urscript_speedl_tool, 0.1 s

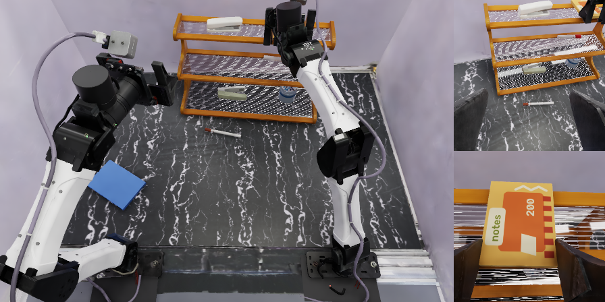R 166 625 786, 12 29 95, 99 -2 -12, 80. L -169 518 513, 35 11 93, 94 -12 -33, 92. Camera 946, -1 86 52, 100 2 0

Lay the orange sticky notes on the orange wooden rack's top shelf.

speedl(in_tool([-0.023, 0.002, 0.011, 0.00, 0.00, 0.00]), a=5) # right
rq_move(94) # right
speedl(in_tool([0.000, 0.000, 0.000, 0.00, 0.00, 0.00]), a=5) # left
rq_move(0) # left
